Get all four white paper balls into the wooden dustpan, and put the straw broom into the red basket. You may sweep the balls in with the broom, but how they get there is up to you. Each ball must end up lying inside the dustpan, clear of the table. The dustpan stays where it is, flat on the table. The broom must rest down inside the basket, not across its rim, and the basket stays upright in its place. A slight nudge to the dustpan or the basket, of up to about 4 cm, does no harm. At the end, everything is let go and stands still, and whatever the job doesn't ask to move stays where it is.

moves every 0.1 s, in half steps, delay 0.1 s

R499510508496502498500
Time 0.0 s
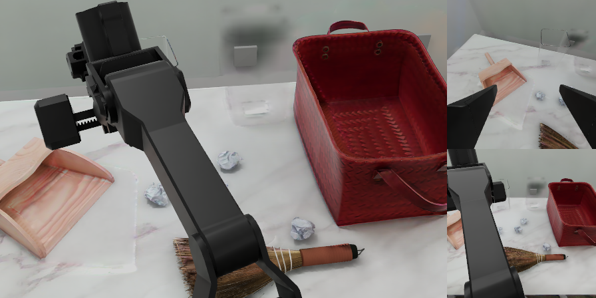C542 R456619402467563571591500543086

R500538528488504495500
R504576552477506490500
R511612567465510485500
R519638572459512483500
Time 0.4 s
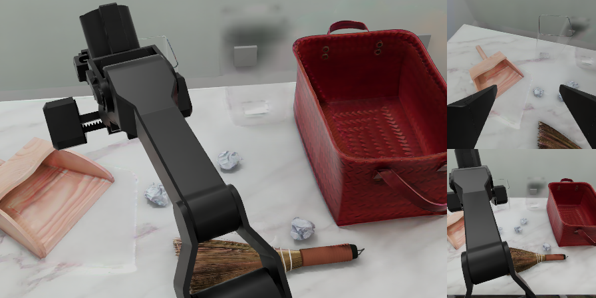C542 R457630409474572564592500539086

R527652566457512483500
R534658555457514485500
R535642539461512487500
R532614524469510490500
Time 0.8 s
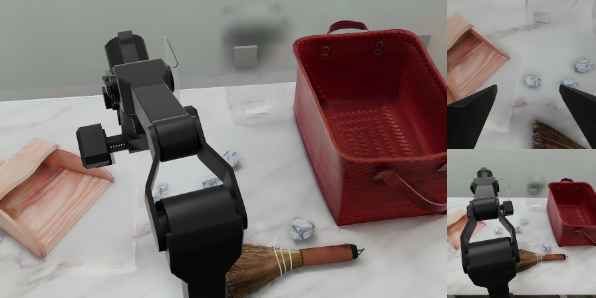C542 R463660420488590541595499530086

R521570512480506495500
R508528505492502497500
hold
hold
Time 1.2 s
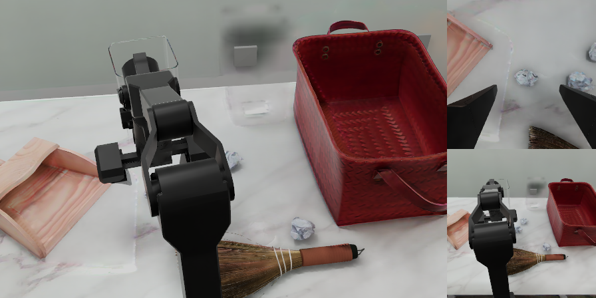C542 R467673422493595530596499526086

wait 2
R498510504500500500494
R498522506500500502494
R500526506500500500492
R498526504
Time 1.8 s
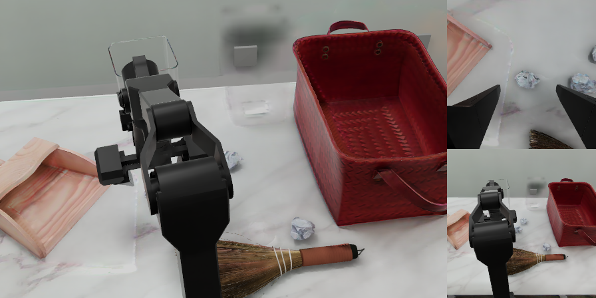C542 R467675423493595530596499527077

R500526506500500500490
R498528506
R498526506
R500526506
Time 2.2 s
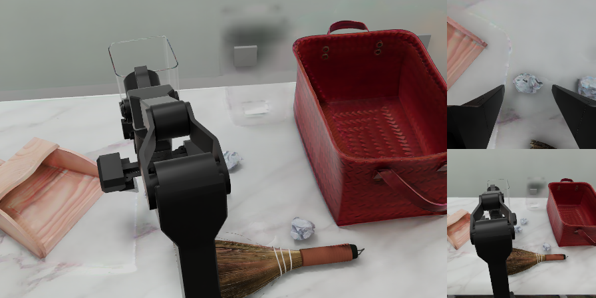C542 R467681424493595530596499527066

R500526504
R500526504
R498524504500500500494
R498524504500500500494
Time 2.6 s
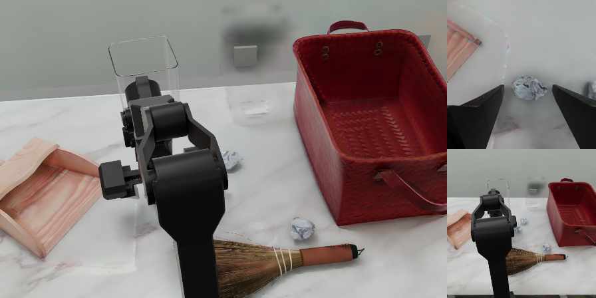C542 R466686425493595530596499527065

R500514504500500500489
R500504500500500500489
R500498500500500500489
R500500500500500500489
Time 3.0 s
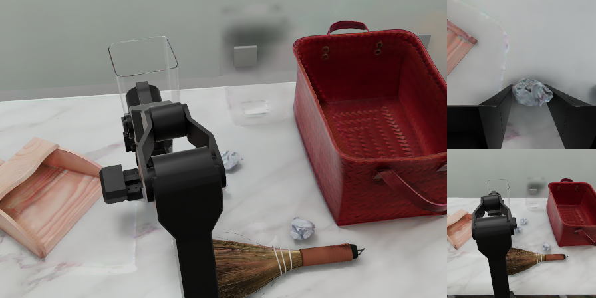C542 R466688426493595530596499527043

R500500500500500500489
R500500500500500500489
R500500500500500500489
R500500500500500500494
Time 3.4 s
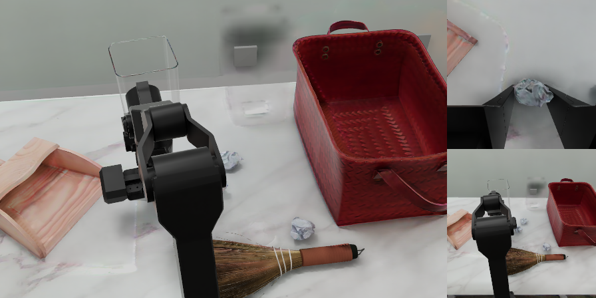C542 R466688426493595530596499527036

R500500500500500500489
R500500500500500500494
R500500500500500500494
R502490498500500500494
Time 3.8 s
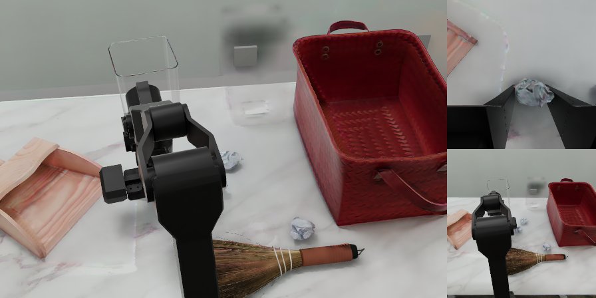C542 R466688426493595530596499527035

R500480496500500500505
R500474496
R502476496
R502476496
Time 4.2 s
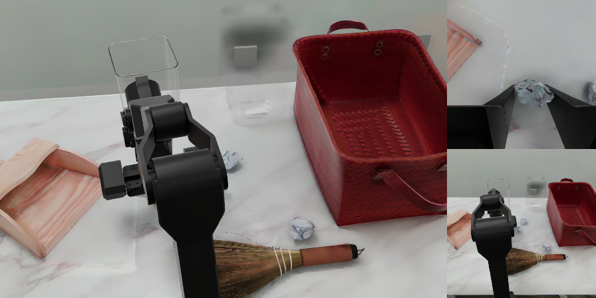C542 R466685425493595530596499527035

R502476496
R500474496
R500476496
R500476496
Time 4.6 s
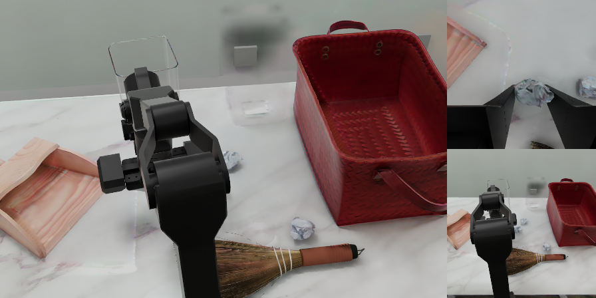C542 R467680424493595530596499527035

R502474496
R500484496
R500494498
hold
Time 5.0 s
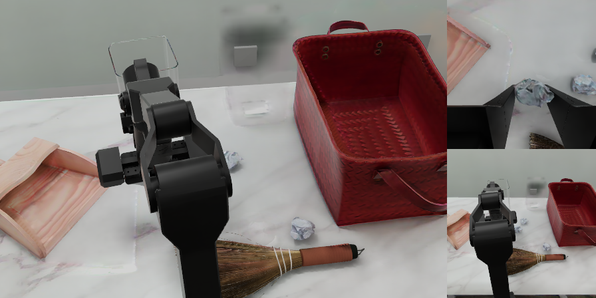C542 R467676424493595530596499527035

hold
R476498500500490500500
R418494502500464502500
R346490499498432502500
R297488479496412504500
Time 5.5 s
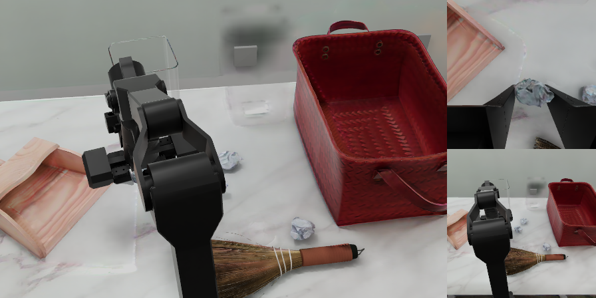C542 R456676424488595528591499542035

R289490457498410504500
R317494445498422504500
R381498455500448504500
R451498480500478502500
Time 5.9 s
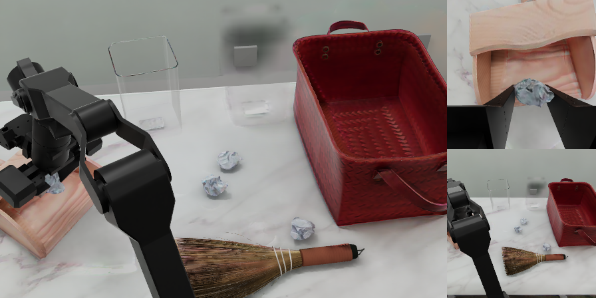C542 R418674416472595514554503584035

R492500497
hold
hold
hold
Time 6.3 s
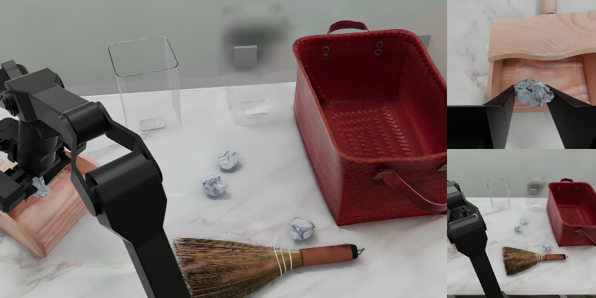C542 R415674414471595513549504587035

hold
R498512500
R496524502
R494528502
R494528504
R492526503
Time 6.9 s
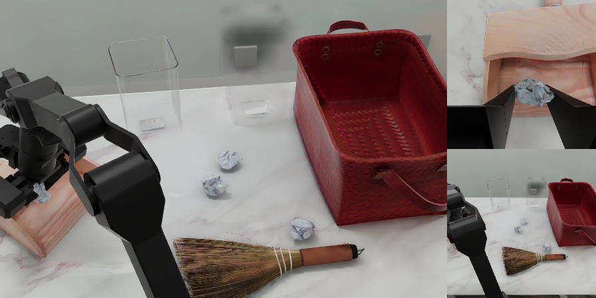C542 R414678414471595512549504587035

R490528503
R487522507
R483520507500498500500
R483514511
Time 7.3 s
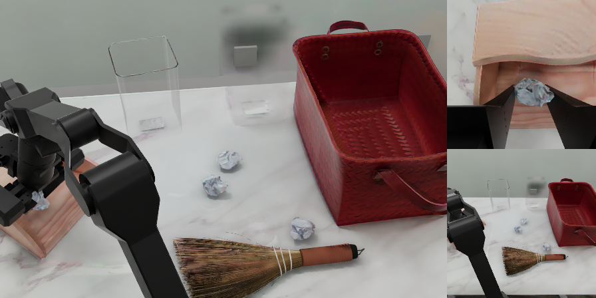C542 R412684415471595512549504587035

R483512511
R481510511
R481508511
R487504507500500500514
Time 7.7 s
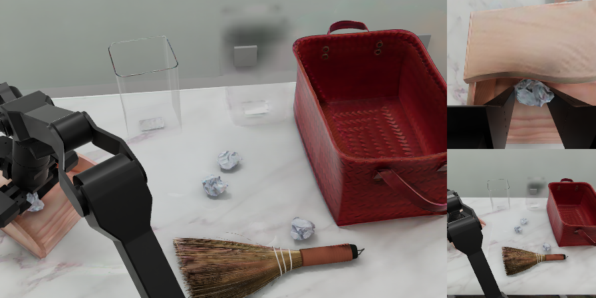C542 R409686417471595512548504588035

R496500504500500500514
R500500502500500500509
hold
hold
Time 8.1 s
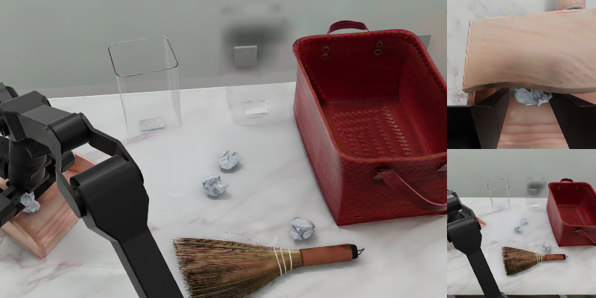C542 R408687418471595512548504588048

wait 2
R504488498
R506478496
R508470497
R510470497
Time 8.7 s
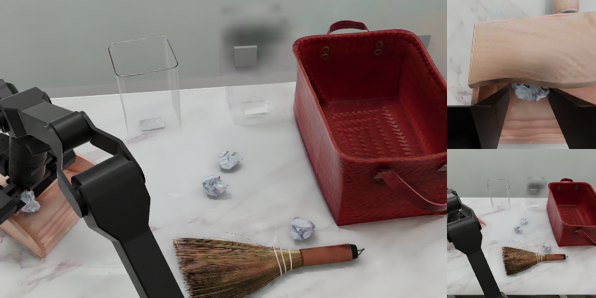C542 R408684417471595512548504587048

R508472495
R508472497
R508472497500500500511
R510470497500500500511
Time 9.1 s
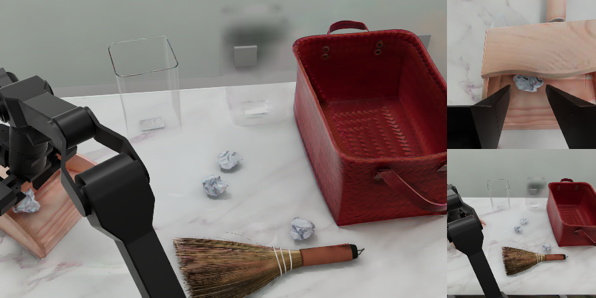C542 R410679417471595512549504587050

R508470497500500500515
R508470497500500500508
R504482496500500500506
R502492498
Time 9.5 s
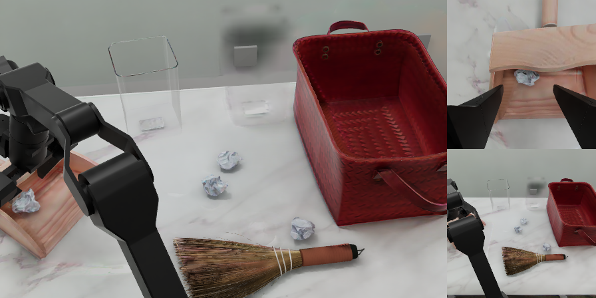C542 R412673416471595512549504587069

hold
hold
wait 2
R517502511500504500500
R564504535498516496500
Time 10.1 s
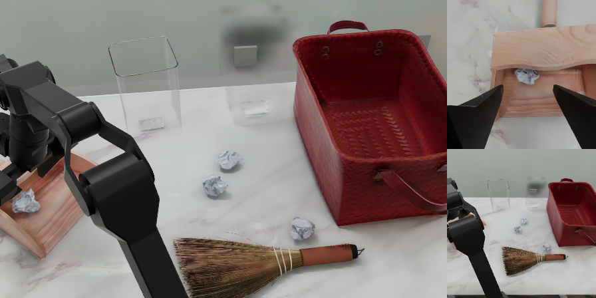C542 R412673416471595512549504587069

R628506561497532492500
R685508573495544490500
R724508568493554487500
R737510545491556487500
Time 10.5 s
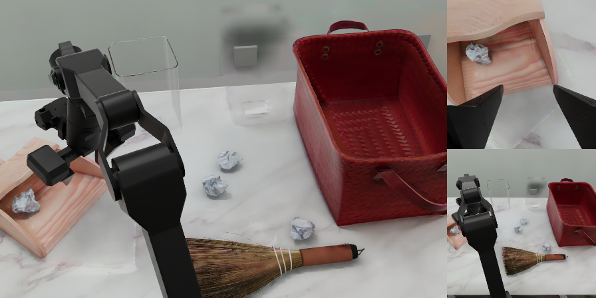C542 R440674428479597515568503573069

R731508521491554487500
R705508497491548489500
R659504485492540493500
R597504485494524496500
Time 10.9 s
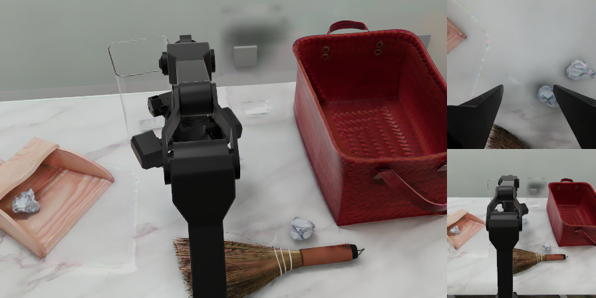C542 R483675432493599514590500544069

R537500493498510498500
R506500496
hold
hold
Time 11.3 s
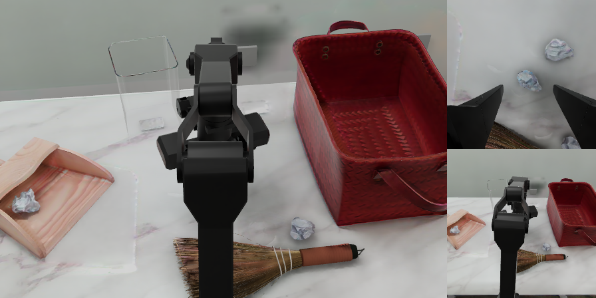C542 R492675430495599513593500538069

hold
R502510500
R504520500
R506526500
R504526500
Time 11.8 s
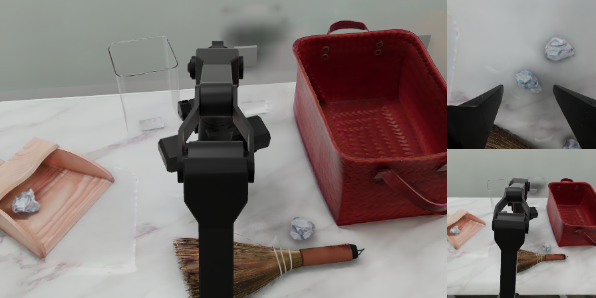C542 R492677430495599513593500537069

R502526500
R500526502
R500526502
R500526502
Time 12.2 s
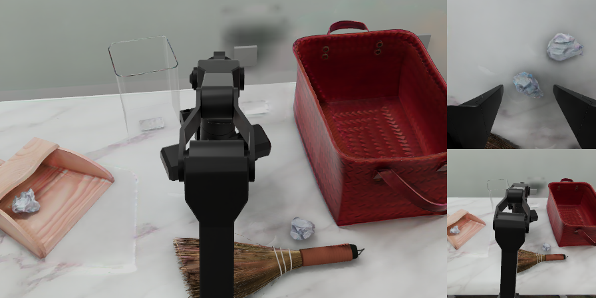C542 R493683430495599513593500537069

R500524502500500500494
R500522502500500500494
R500514502500500500489
R500506500500500500489
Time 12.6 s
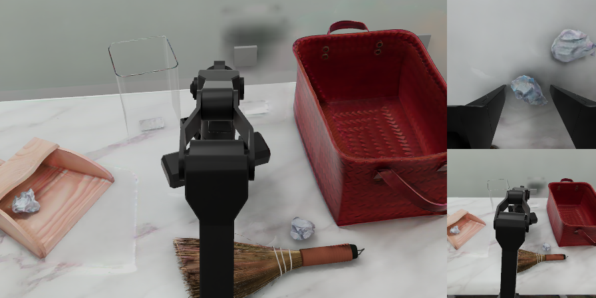C542 R493687430495599513593500537059

R500500500500500500489
R500500500500500500489
R500500500500500500489
R500500500500500500489
